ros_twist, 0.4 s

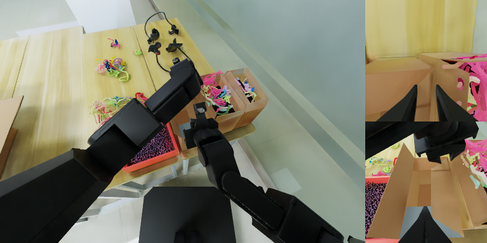R 453 -4 207, 81 29 -51, 32 -95 -3, 0. L 618 -7 174, 36 -20 -91, 32 -89 32, 26. Base. Camera 219 26 623, 49 0 -87, 0 -100 0

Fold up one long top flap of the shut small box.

right_twist: {linear: {x: 0.018, y: 0.024, z: -0.048}, angular: {x: 0.00, y: -0.05, z: -0.09}}
right_gripper: {position: 0.000}
left_twist: {linear: {x: 0.000, y: 0.000, z: 0.000}, angular: {x: 0.00, y: 0.00, z: 0.00}}
left_gripper: {position: 0.026}
cmd_vel: {linear: {x: 0.000, y: 0.000}, angular: {z: 0.000}}
